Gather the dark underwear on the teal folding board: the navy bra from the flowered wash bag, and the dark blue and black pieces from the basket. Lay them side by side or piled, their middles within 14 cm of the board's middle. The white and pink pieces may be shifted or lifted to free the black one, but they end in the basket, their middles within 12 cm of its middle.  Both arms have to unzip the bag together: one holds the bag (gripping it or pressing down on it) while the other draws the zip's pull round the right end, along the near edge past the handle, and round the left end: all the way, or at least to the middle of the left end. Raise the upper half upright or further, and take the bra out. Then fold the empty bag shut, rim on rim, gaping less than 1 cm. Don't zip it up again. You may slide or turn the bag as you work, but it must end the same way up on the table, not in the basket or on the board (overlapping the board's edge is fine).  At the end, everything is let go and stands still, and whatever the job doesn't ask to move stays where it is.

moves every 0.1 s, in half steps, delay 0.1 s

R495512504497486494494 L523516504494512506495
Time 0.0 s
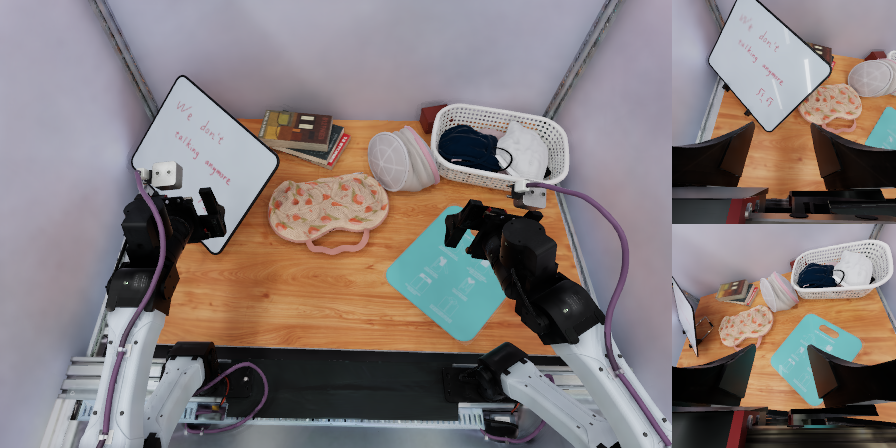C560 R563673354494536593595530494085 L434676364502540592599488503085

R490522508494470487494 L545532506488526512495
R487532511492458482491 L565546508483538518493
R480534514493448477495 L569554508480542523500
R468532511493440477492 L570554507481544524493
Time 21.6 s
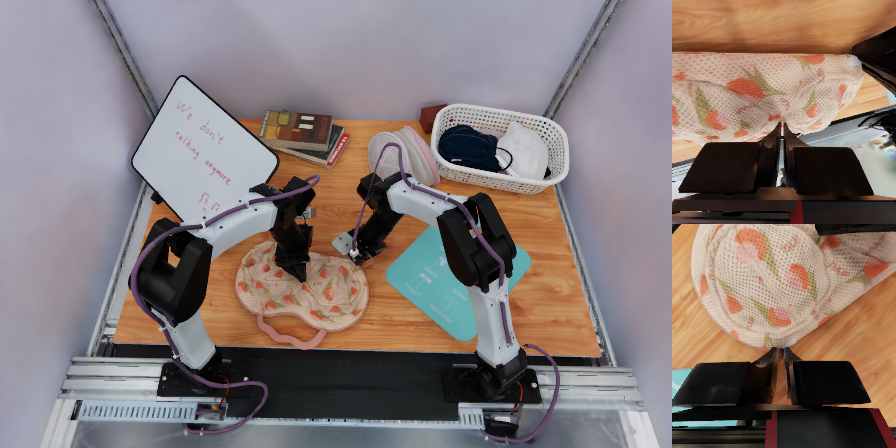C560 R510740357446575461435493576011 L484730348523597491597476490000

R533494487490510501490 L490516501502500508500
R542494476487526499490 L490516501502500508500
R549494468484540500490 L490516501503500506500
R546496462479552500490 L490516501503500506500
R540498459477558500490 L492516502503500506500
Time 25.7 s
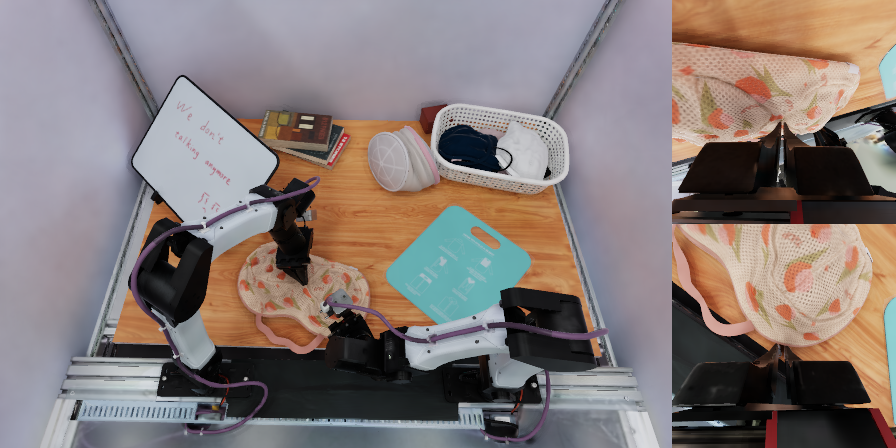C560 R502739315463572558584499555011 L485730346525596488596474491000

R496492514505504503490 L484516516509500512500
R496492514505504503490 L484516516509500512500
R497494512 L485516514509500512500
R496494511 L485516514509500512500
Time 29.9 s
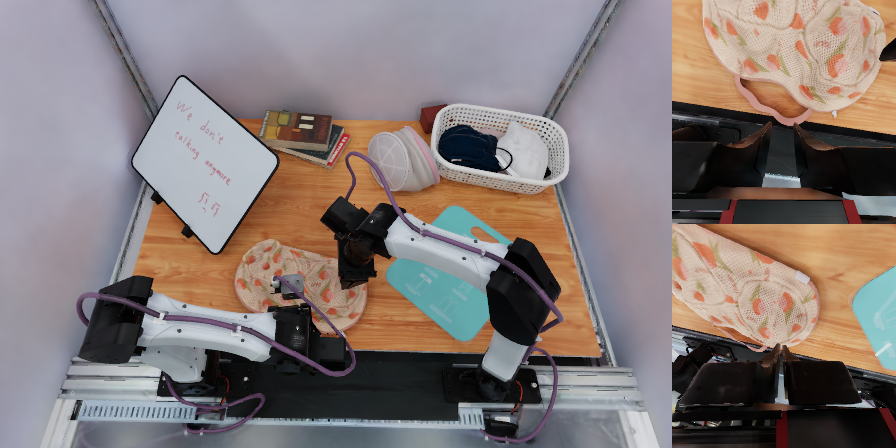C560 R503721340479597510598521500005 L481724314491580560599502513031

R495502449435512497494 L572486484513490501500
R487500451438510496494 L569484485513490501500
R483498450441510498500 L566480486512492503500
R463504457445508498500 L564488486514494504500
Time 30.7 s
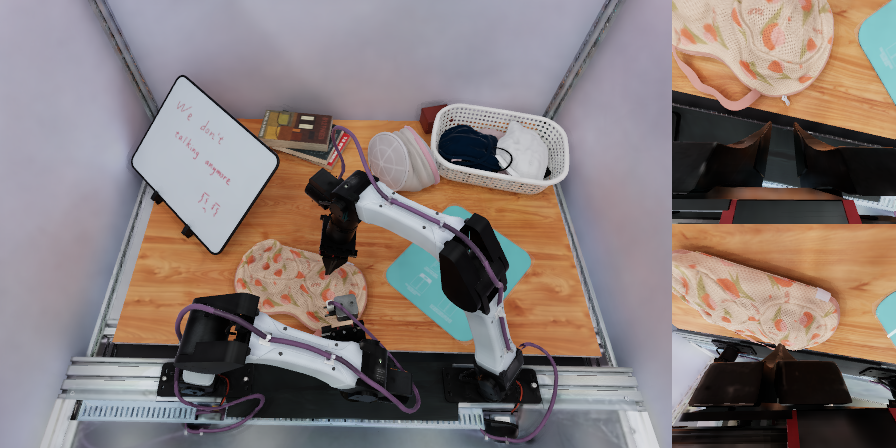C560 R493722348479597492597520487000 L506729310487573567598500520031

R447510452457504498500 L494492506504500505500
R464512442458504496500 L495492504504500505500
R472512433458502496500 L494496506
R476508430459502495500 L491498507
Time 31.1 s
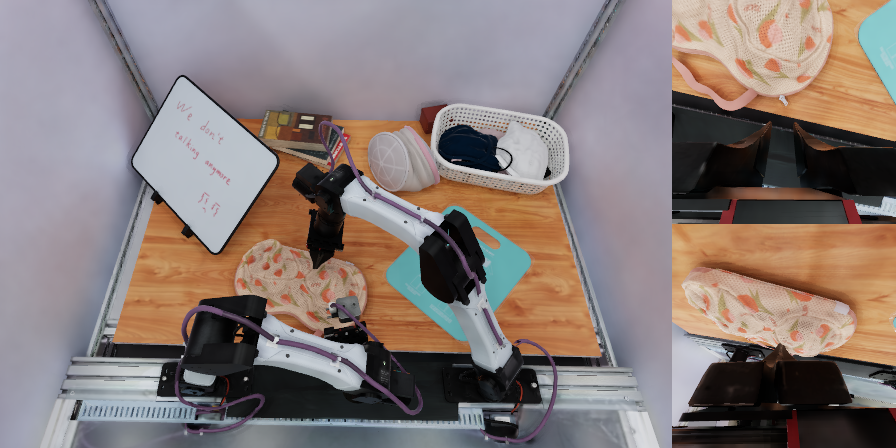C560 R486723352479597490597520484000 L506730310486573567598500520031

R470504436460502497500 L489500507503500506500
R472506437461502496500 L485500505503502506500
R479510432461502496500 L483500506502502508500
R484510433461500496500 L483498506502500508500
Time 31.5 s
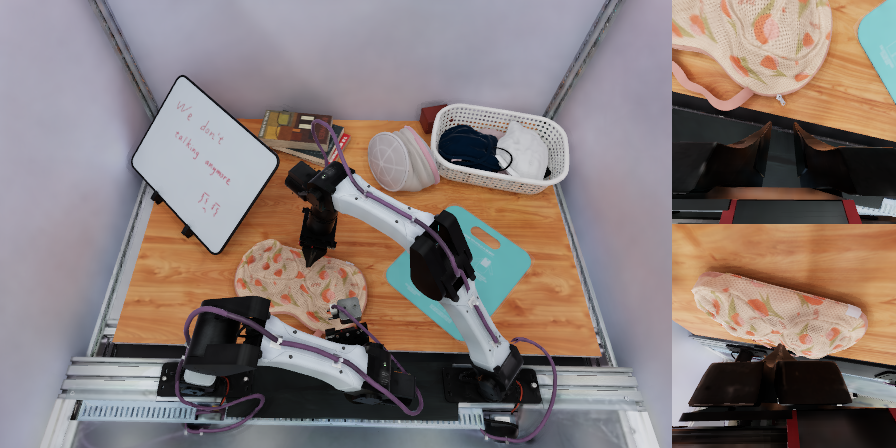C560 R482724353478597488597520483000 L507732310487573568598498520031

R485508431461500496500 L484496507502500508500
R481506433461500496500 L484496507502500508500
R485506431461500496500 L483496509502500508500
R490506427461500496500 L482494508502502508500
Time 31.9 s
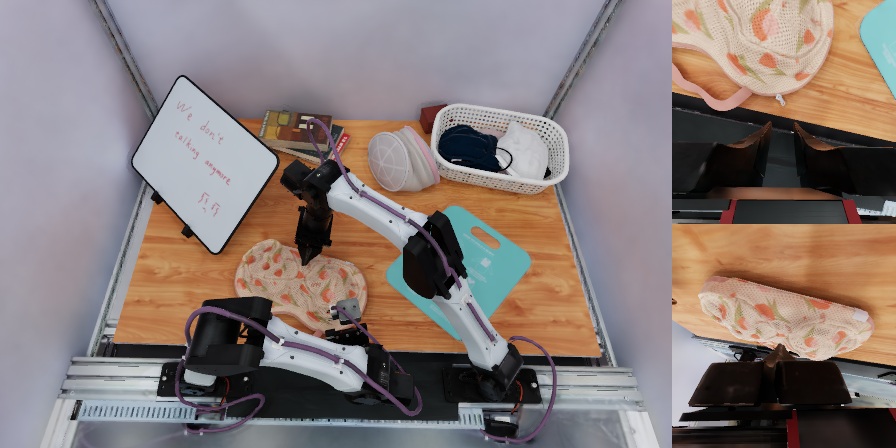C560 R479724355478597487596519482000 L507733310488573568598498520031

R496506424463500497500 L482492508504502509500
R498504425463500497500 L482490508503502511500
R497504426464500498500 L483486506503502511500
R497504426465500496500 L483486506501502510500
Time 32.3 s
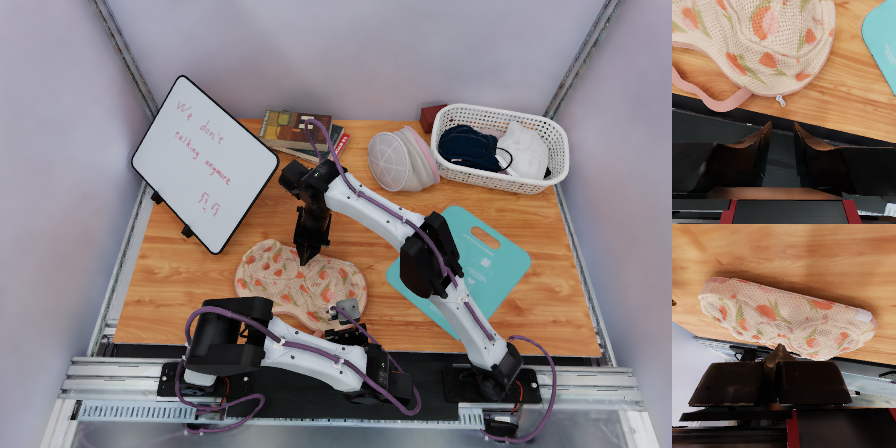C560 R479725354479597486597519482000 L507734310488573568598497520031

R498504432467500497500 L483486506501500510500
R500506444472500497500 L485488505502500508500
R503506463478500498500 L491488504
R505504480484500500500 L497490501
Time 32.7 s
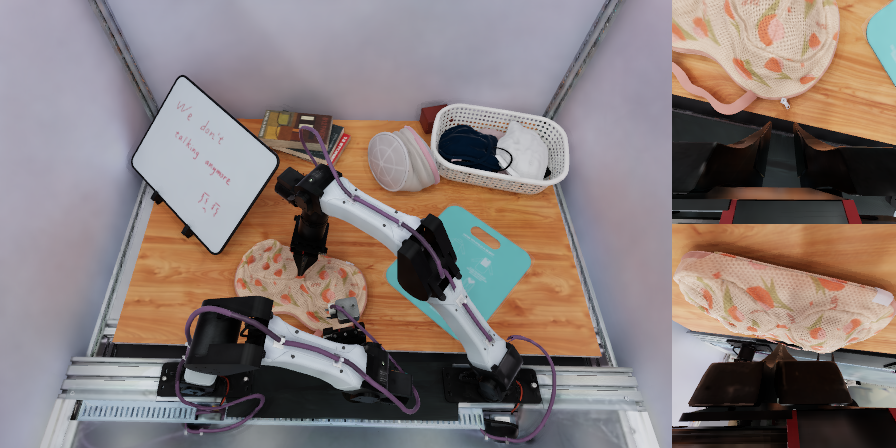C560 R478725347480595477597515480000 L505734311485572568598501520031

R503500490490500501500 L504492498
L508494498
R499496502 L508496498
R500498504 L508498498
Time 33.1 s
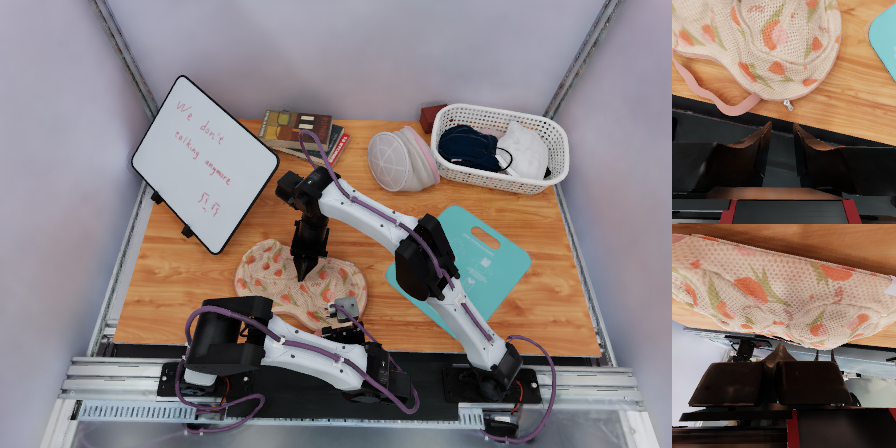C560 R478725344480594471597514479000 L504733311484571569598503520031

R500498504 L505498499
R500498504 L505498499
R500498504 L505498499
R500498504 L504500498
R498498503 L504500498
R498498503
R498498503
R494514510502494501500 L502508508
R487526518502490501500 L503514518499498497500
R488536516502490501500 L501522526
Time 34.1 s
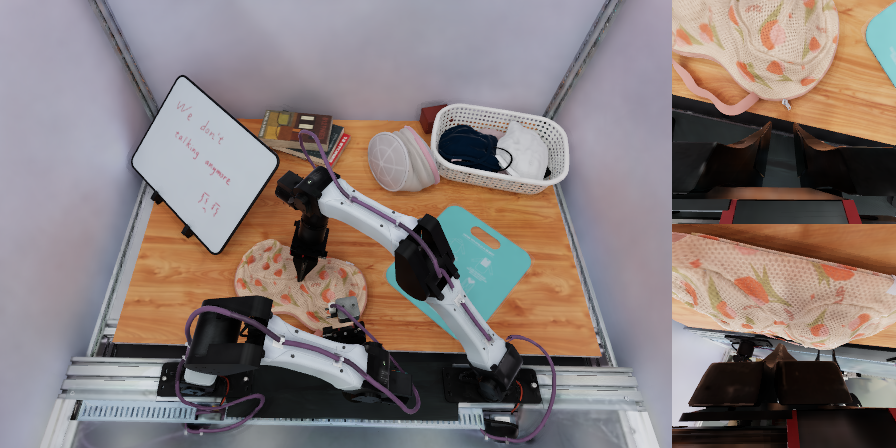C560 R477726345480594471597514480000 L505733311485571569598502520031

R497538510503492499500 L494528534499496502500
R502522504 L489526526
R502516504 L487520522
R500518504 L484518519500502507500
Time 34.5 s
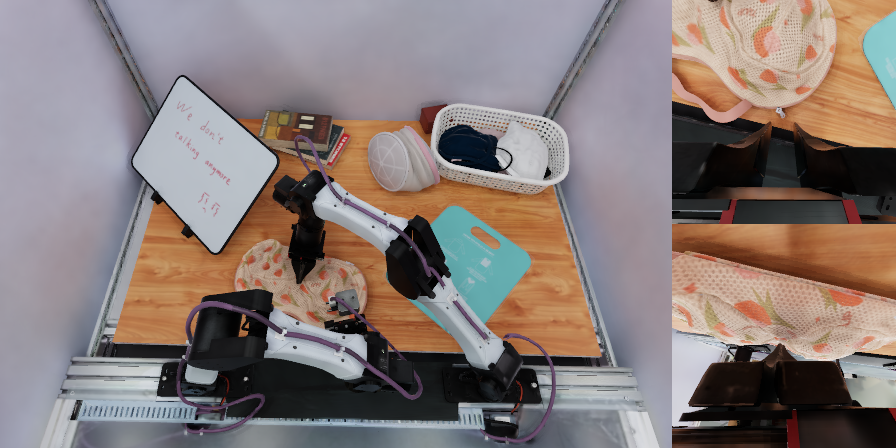C560 R476731345482593469598513482000 L507734315485572568597499523031

R500518504 L482516515500502507500
R505518503 L481516517500502507500
R513518505507498500500 L483512518500502507500
R516520505507498500500 L483512518501502505500
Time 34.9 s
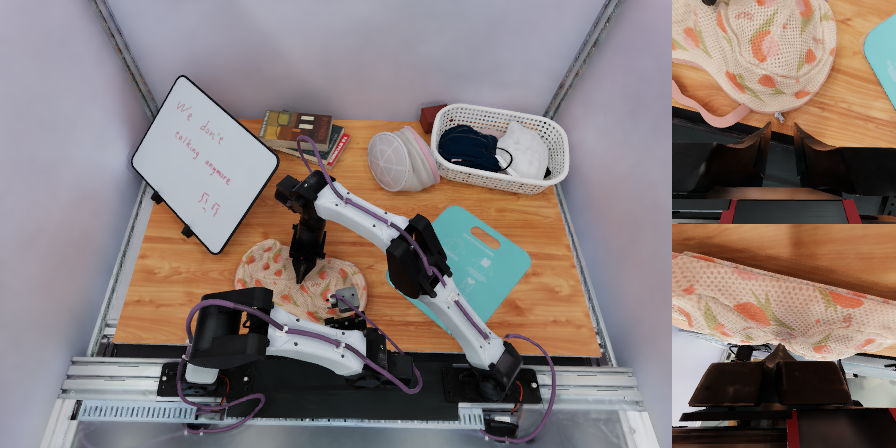C560 R476731345480592468597515482000 L506735317485572568597499522031

R515520506506498497500 L482510519
R514520504506496494500 L482508519
R514520504506496494500 L484506516
R514520504506496494500 L486502512
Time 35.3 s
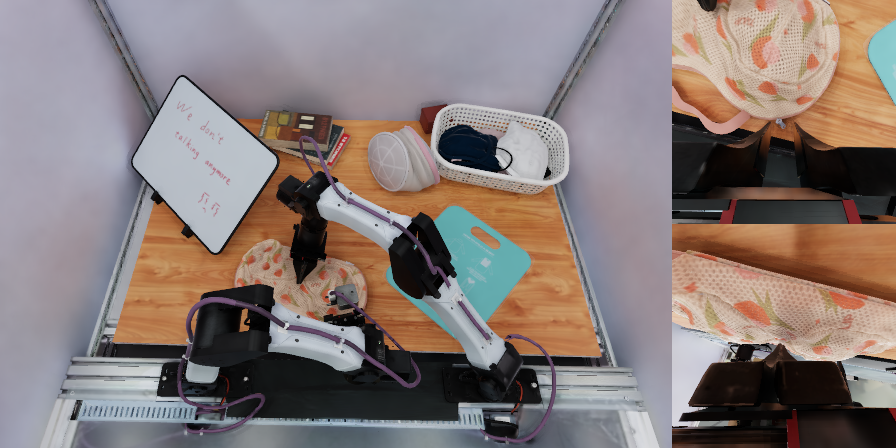C560 R476731345478592469597517482000 L505736319484572568597500522031

R514520504506496494500 L489502507
R512518503504496493500 L488502505501502503468
R512518503504498493500 L486502504500502504468
R514518504504498493500 L485502505500502504480
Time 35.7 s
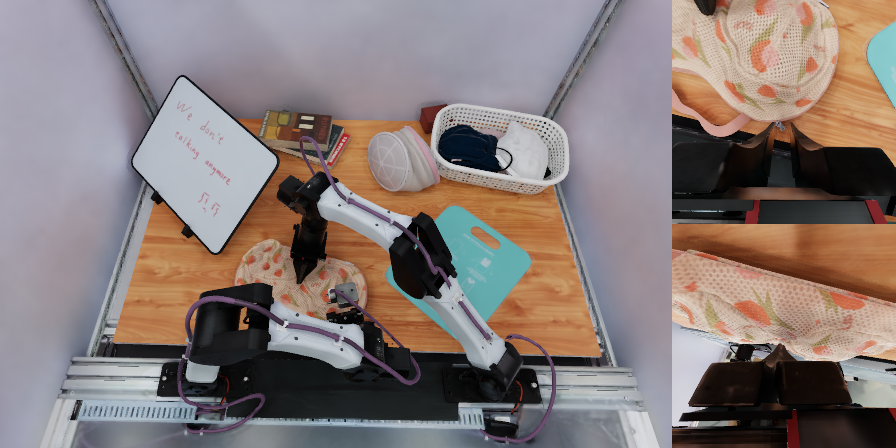C560 R476731345477592469597518482000 L506736320485572568598500522016

R514518504504498493500 L486502504500500504490
R512518503504498493500 L488502505500500504490
R513518501504496493500 L489502503500498504490
R513518501504496493500 L491502504
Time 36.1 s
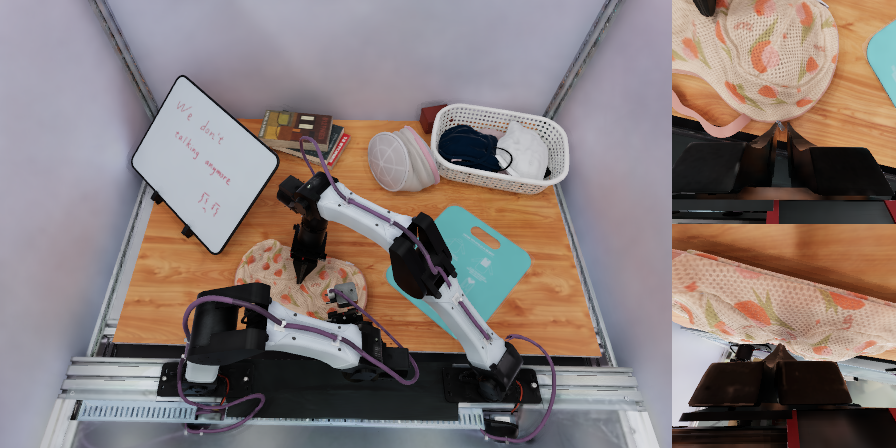C560 R476731345477592469597518482000 L505736320485572568598500521011

R512518503504498493500 L491502504
R512518503504498493500 L491502504
R512518503504498493500 L492502502
R513518501504498493500 L492502502
R512518503504498493500 L493502500
R512518503504498493500 L493502500
R512518503504498493500 L493502500
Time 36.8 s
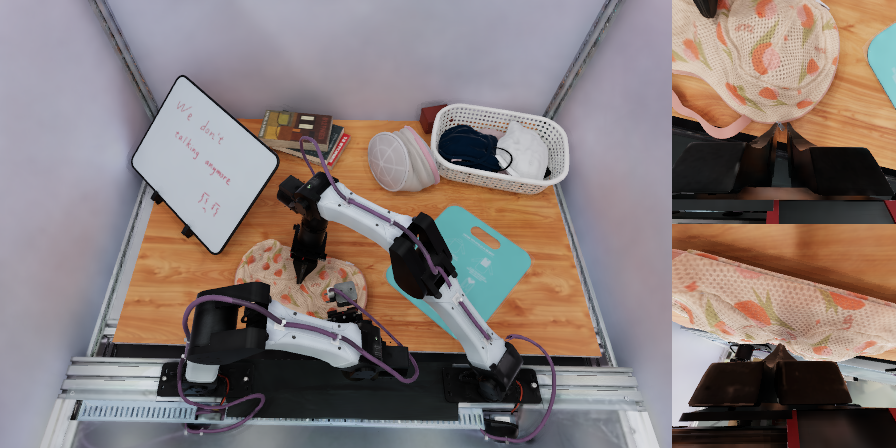C560 R476731345477592469597518482000 L505736320485572568598500522011

R512518503504498493500 L493502500
R512518503504498493500 L493502500
R512518503504498493500 L493502500
R512518503504498493500 L494502499
R512518503504498493500 L494502499
R512518503504498493500 L494502499
R512518503504498493500 L496502500
R512518503504498493500 L496502500
R512518503504498493500 L496502500
R512518503504498493500 L496502500
R513518501504498493500
R513518501504498493500
R512518503504498493500
R514518504502498492500
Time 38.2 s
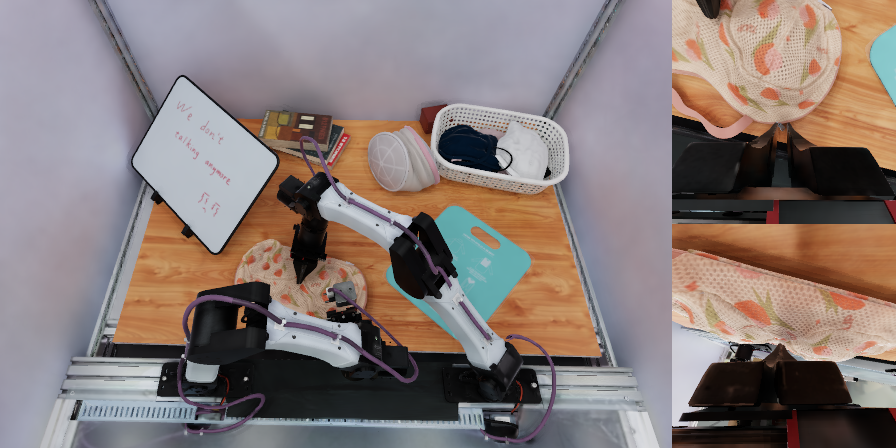C560 R476731345477592469597518482000 L504736320484572568598501522011

R514518504503498490500
R513518501503498490500 L489500491500510500490
R513518501502496492500 L479498485500518500490
R512518503504498493500 L470498485500530500490
R513518505504498493500 L474498485501540498490
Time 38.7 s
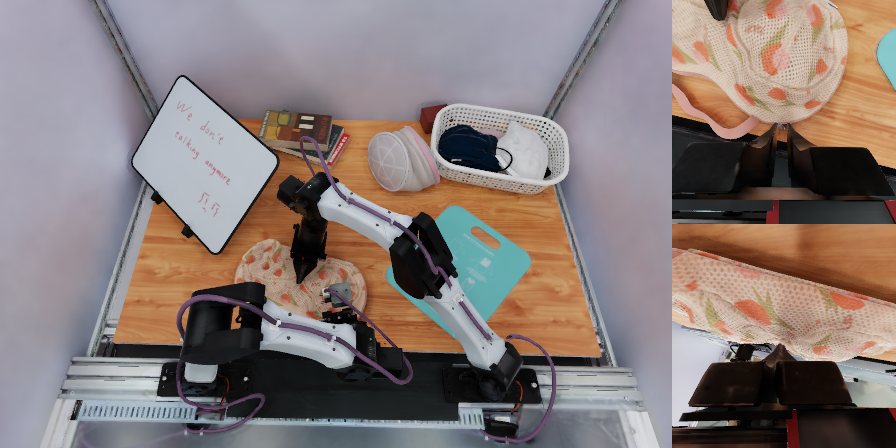C560 R476731345477592469597518482000 L500737320484571568598503519011

R512518503502498492500 L492498490499544495490
R513518501502498492500 L509496493501544491490
R513518501502498492500 L523496493498542487490
R512518500502498492500 L531496490497542485490
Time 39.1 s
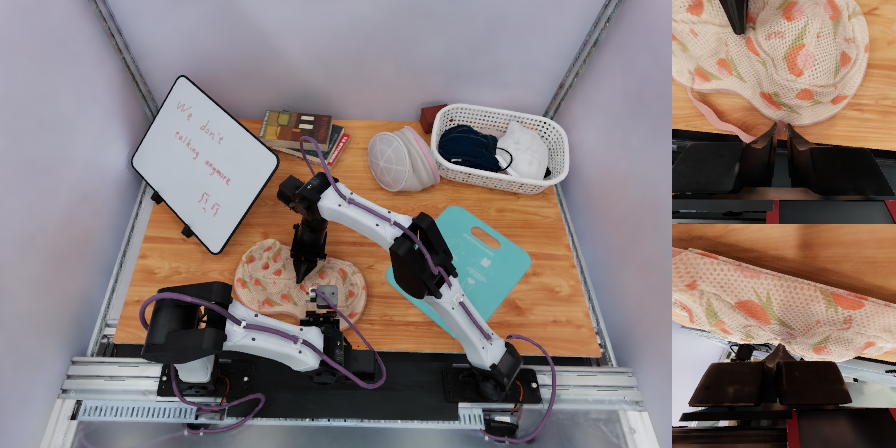C560 R476731346477592469597519482000 L492737319492571570600508503011

R513518501502498492500 L527496490496538484490
R513518501502498492500 L521496492496536484490
R513518501502498492500 L516496493494536483490
R513518501502498492500 L514496496494534483490
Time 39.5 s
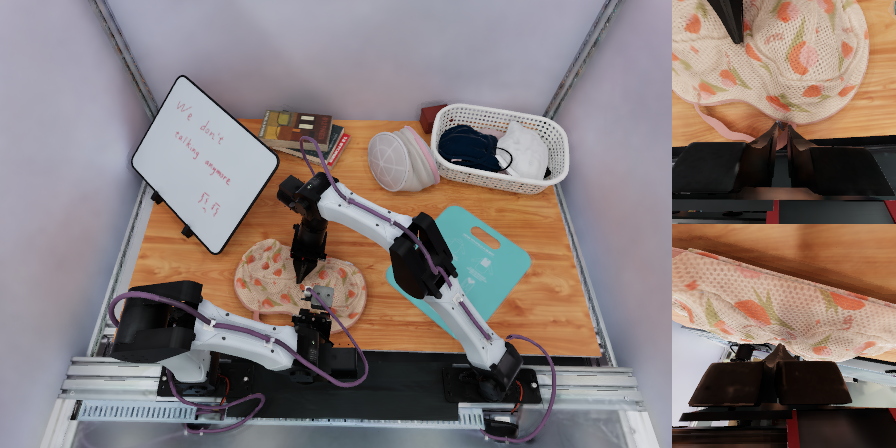C560 R476731346477592469597519482000 L488737320503570571599509487011

R513518501502498492500 L514496496492534482490
R513518501503498490500 L516496496491534483490
R513518498502498492500 L517496498491534483490
R513518501502498492500 L517496498491534483490
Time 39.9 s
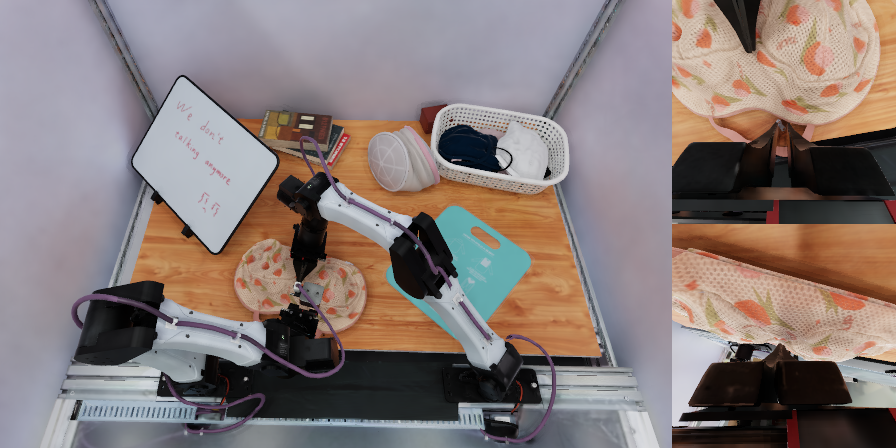C560 R476731345477592469597519482000 L483737322511570570596509475011

R512518503502498492500 L517496498490532485490
R515518502503498490500 L516496500489528484490
R513518501503498490500 L518496501489522484490
R512518503503498490500 L517496503490516485490
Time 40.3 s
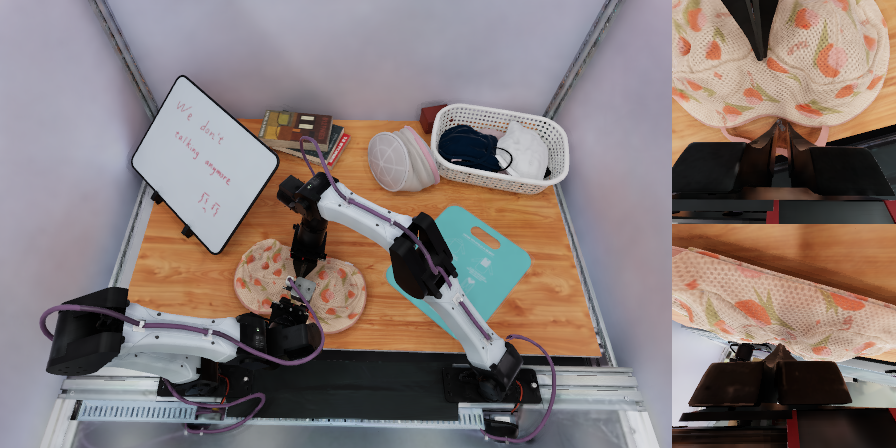C560 R476731345477592469597519483000 L478737325518571568594509467011

R512518503502498492500 L514496504493510484490
R513516505502500492500 L512496507495502485490
R511516504502500492500 L507496509495494485490
R512516503502500492500 L501496510495486485490
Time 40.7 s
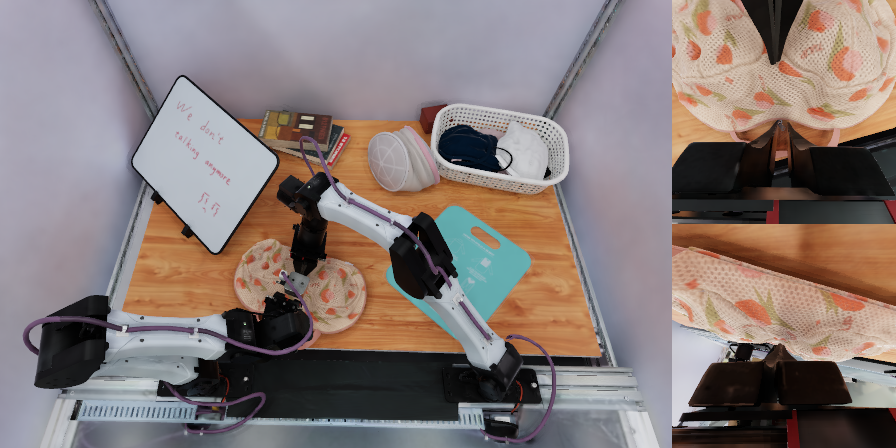C560 R476731345477592469597519483000 L475737327518572567594508466011

R511516502502500492500 L495496509496480486490
R511516502502500492500 L489496507497474485490
R511516502502500492500 L485494505499472486490
R512516503502500492500 L479494504499470486490
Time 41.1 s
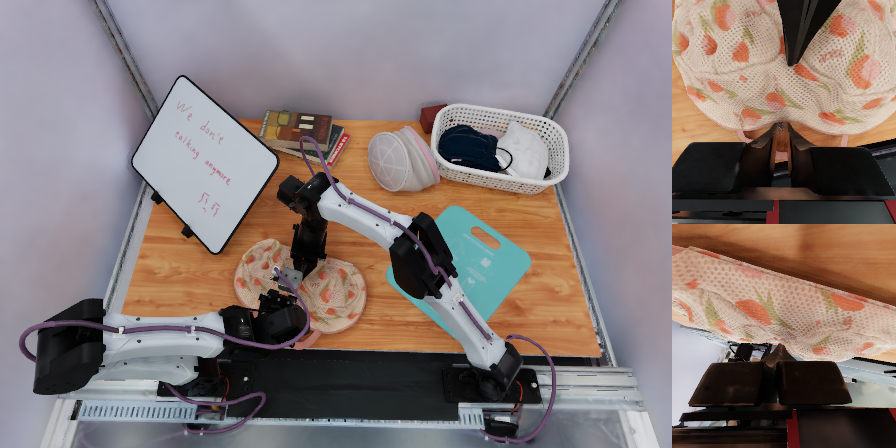C560 R476731345477592470597519483000 L471737329512573568597506475011

R512516503502500492500 L476494502500474488490
R512516503502500492500 L474494501500478488490
R511516502502500492500 L474494501502486489490
R512516503502500492500 L476496502503492488490
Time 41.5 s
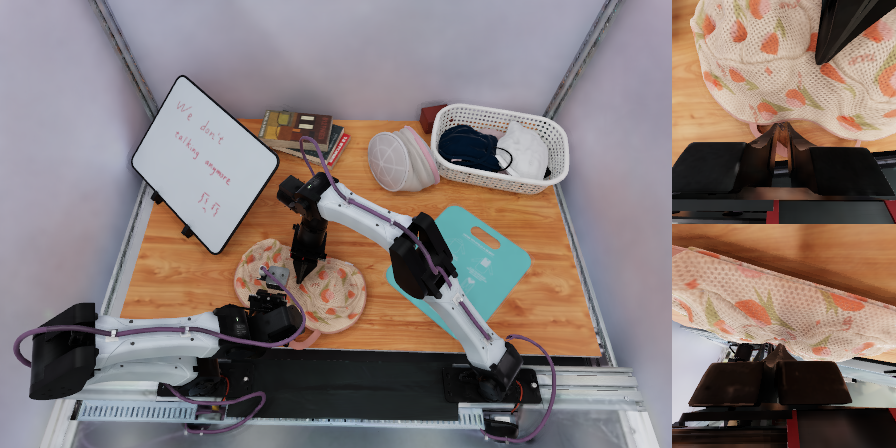C560 R476731345477592470597519483000 L466737329506573568599506485011

R512516503502500492500 L478494501503500488490
R512516503502500492500 L483494502503508488490
R511516502502500492500 L491494504502514489490
R512516503502500492500 L500494504500520488490
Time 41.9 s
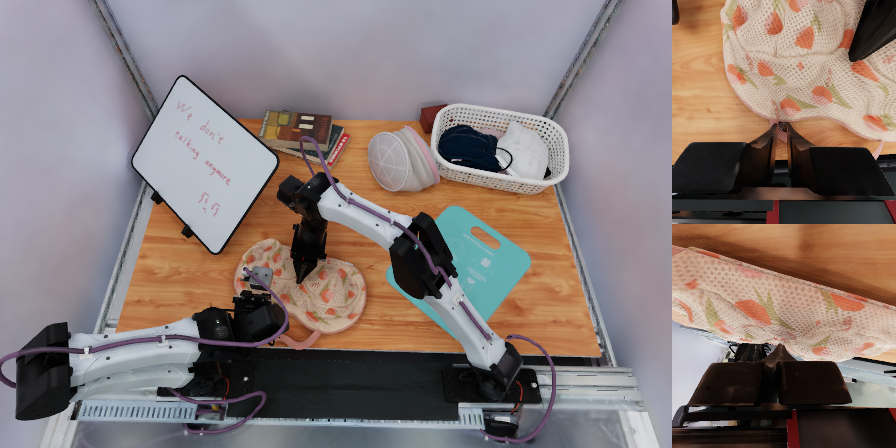C560 R476731345477592470597519483000 L458737329504572569599506488011

R512516503502500492500 L510494503500522488490
R512516503502500492500 L522492502500522488490
R512516503502500492500 L527492502500524488490
R512516503502500492500 L527492502498524487490
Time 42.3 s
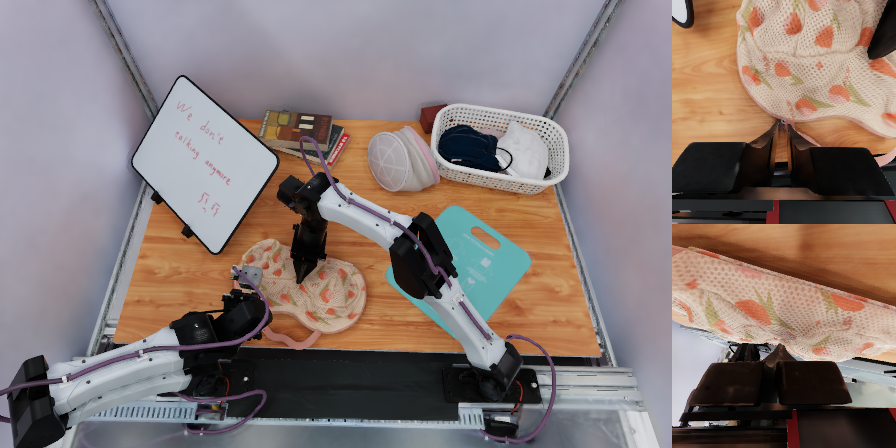C560 R476731345477592470597519483000 L453737330506572569599506485011

R512516503502500492500 L521492503498526487490
R511516502502500492500 L521492503499528486490
R511516502502500492500 L530492501499526486490
R512516503502500492500 L536492498499524486490
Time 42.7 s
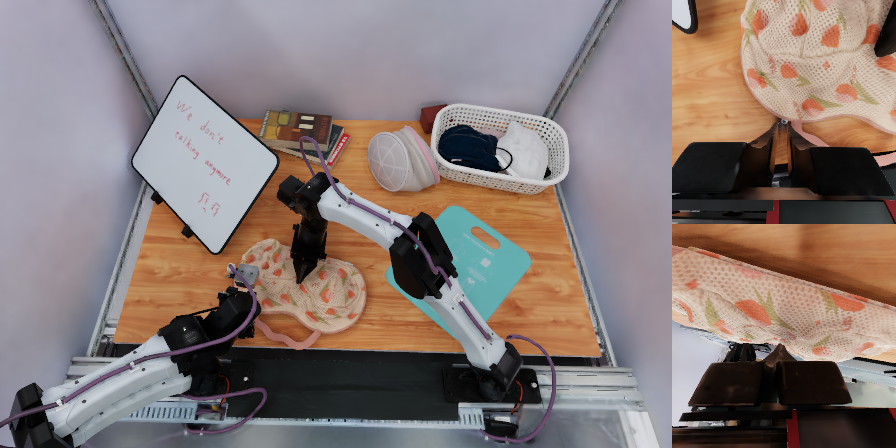C560 R476731345477592470597519483000 L451737331509572569598506481011

R512516503502500492500 L541492497498520487490
R512516503502500492500 L540492498499518486490
R512516503502500492500 L538492499501516487490
R512516503502500492500 L538492499501514487490
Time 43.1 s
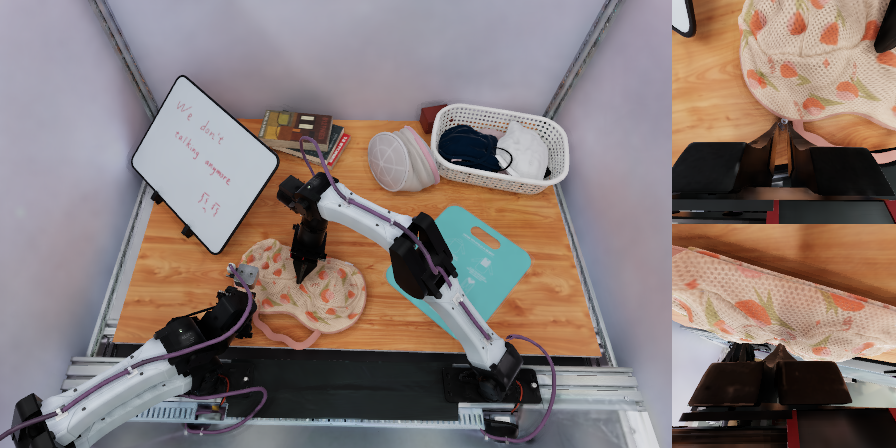C560 R476731345477592470597519483000 L451737331511572568597506478011

R512516503502500492500 L535492500501512487490
R511516502502500492500 L531492499501508487490
R511516502502500492500 L528492500501508487490
R512516503502500492500 L524492503500504488490
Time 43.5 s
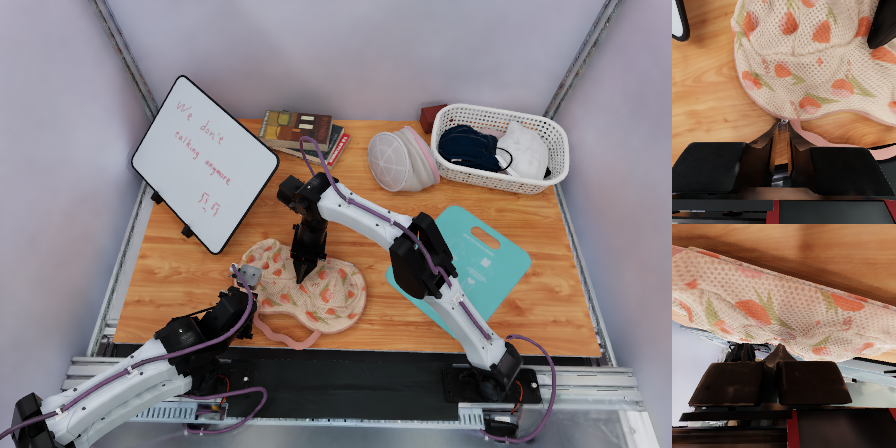C560 R476731345477592470597519483000 L452737330514573567596506474011

R511516504502500492500 L520494502500502488490
R511516504502500492500 L516492505502500489490
R511514502502500492500 L513492505502498492490
R511516502502500492500 L508494507502496492490
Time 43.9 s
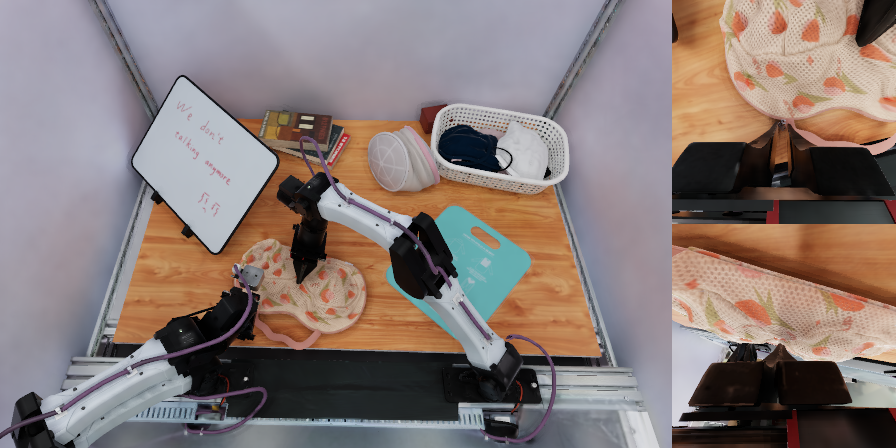C560 R476731345477592470597519483000 L454737329517573566596504471011

R512516503502500492500 L505492507503496495490
R511516504502500492500 L505494507503496495490
R511516504502500492500 L503494506504496498490
R511516502502500492500 L502494508
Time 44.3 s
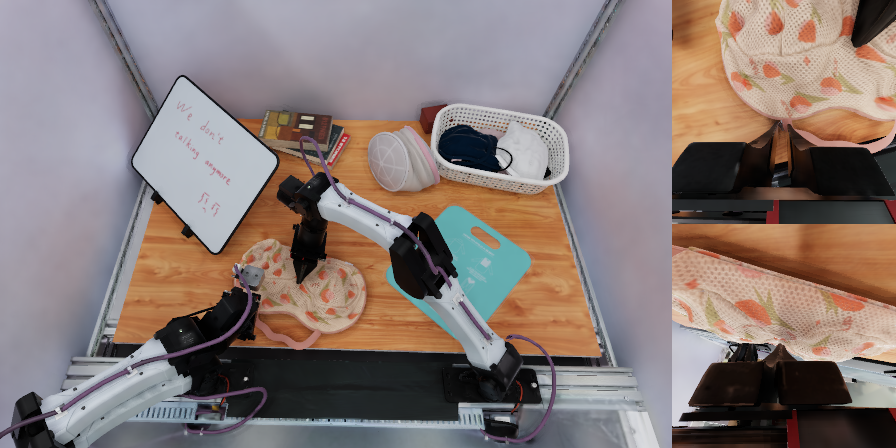C560 R476731345477592470597519483000 L455737329519573566596502471011

R511516502502500492500 L500494507
R511516502502500492500 L500494507
R511516504502500492500 L499494506
R511516504502500492500 L500494504
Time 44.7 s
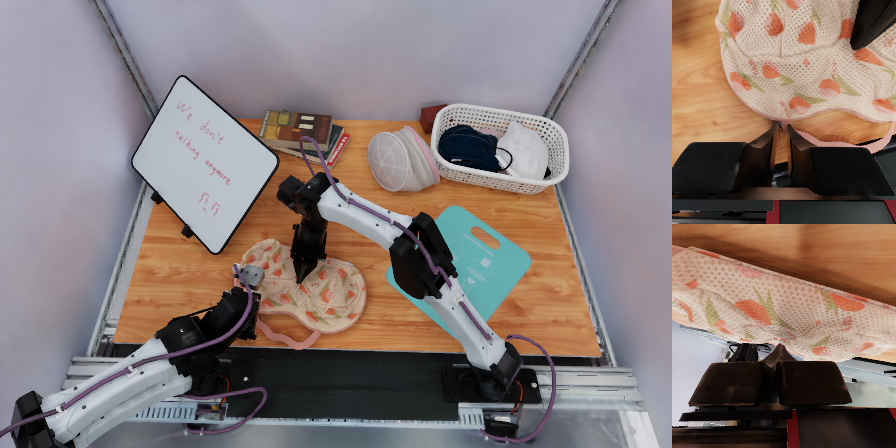C560 R476731345477592470597519483000 L455737329519573566596501472011

R511516504502500492500 L497494505
R512514503502500492500 L497494505
R512516503502500492500 L497494505
R511516502502500492500 L497494505
R511516502502500492500 L497494505
R511516502502500492500 L497496505
R511516504502500492500 L498496503
R511516504502500492500 L498496503
R511516504502500492500 L500496504
R512516503502500492500 L487496511499502502490
R512516503502500492500 L476496516495504501490
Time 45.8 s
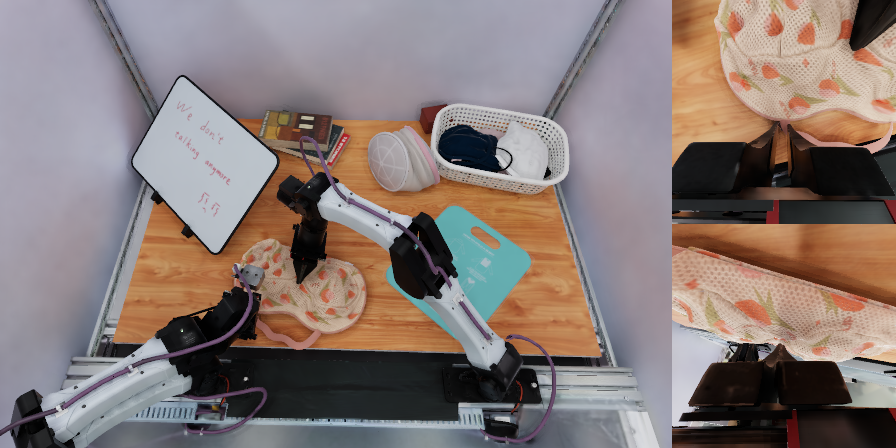C560 R476731345477592470597519483000 L455737330519573566596500472011

R511516502502500492500 L466496519491504504490
R512516503502500492500 L468496516488508505490
R511516502502500492500 L480496511486514504490
R512516503502500492500 L481496509484514504490
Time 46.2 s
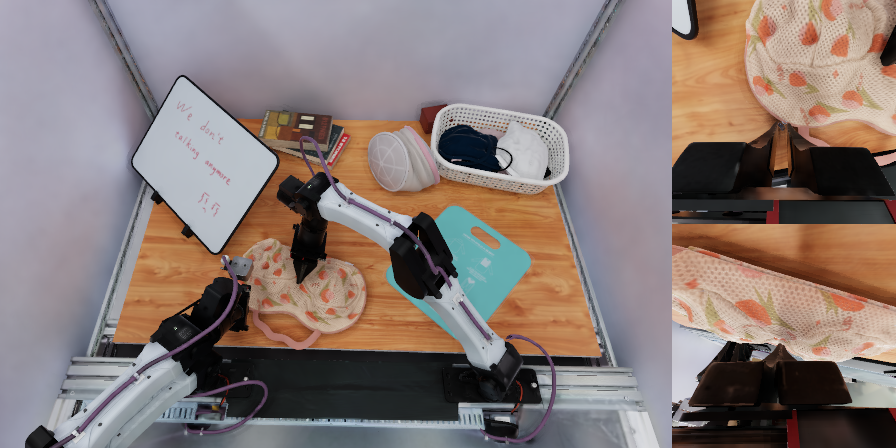C560 R476731346477592470597519483000 L448736334514575565598500479011

R511516502502500492500 L482500510483514506490
R512516503502500492500 L482500510484512507490
R512516503502500492500 L483502513486514508490
R511516504502500492500 L481500517489516507490
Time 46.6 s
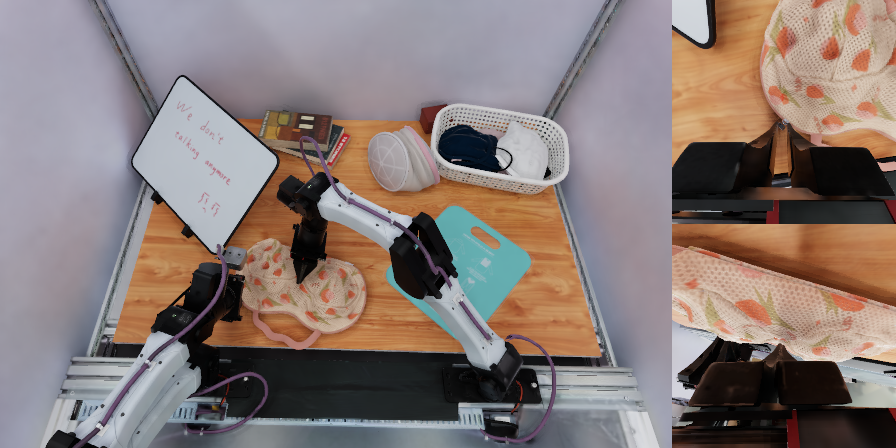C560 R476731346477592470597519483000 L444736338512578561598501479011

R512516503502500492500 L481500521490516508490
R512516503502500492500 L481500524492518509490
R511516502502500492500 L485500526494524510490
R511516502502500492500 L486498529497528510490
